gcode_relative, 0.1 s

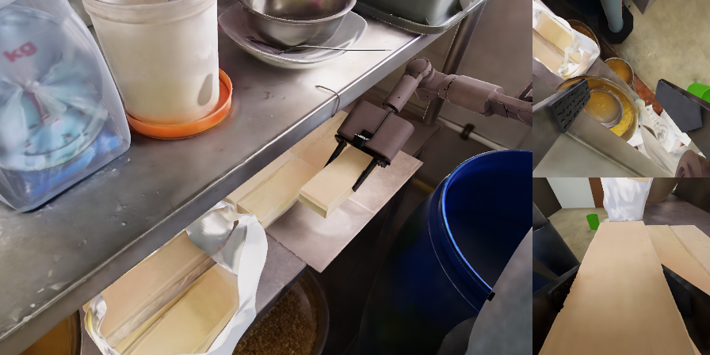R 429 -307 85, -1 87 -49, 100 1 -1, 75. L 302 436 431, -4 -6 -100, -70 71 -1, 82. Camera 126 277 775, 46 -49 -74, -73 -68 0

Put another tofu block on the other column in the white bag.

T1 G91 G1 X-0.6 Y12.1 Z15.4 A0.6 B-0.3 C0.0 S71.2
